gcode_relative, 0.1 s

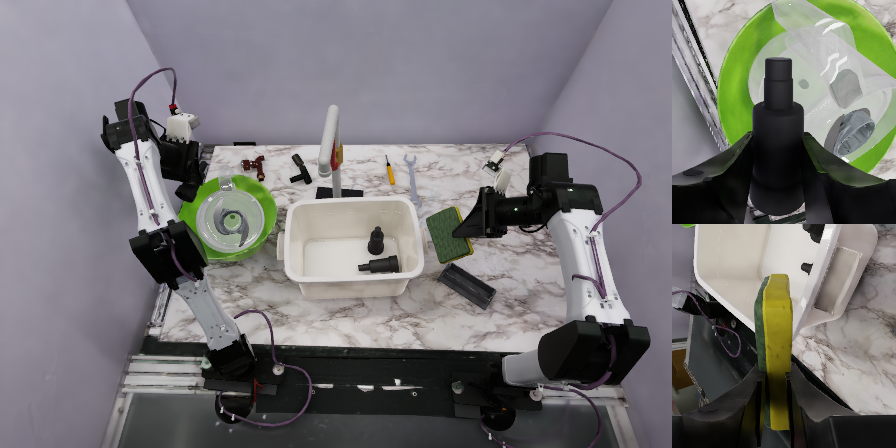R 273 -177 280, 25 78 -57, 38 -62 -69, 13. L 394 467 255, 51 -20 -83, -21 -97 10, 37. Camera -162 30 974, 53 8 -85, 10 -99 -3

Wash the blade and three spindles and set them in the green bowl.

T1 G91 G1 X0.0 Y0.0 Z0.0 A0.0 B0.0 C0.0 S0.0
T2 G91 G1 X5.7 Y3.8 Z-11.8 A0.4 B0.6 C-1.0 S0.0
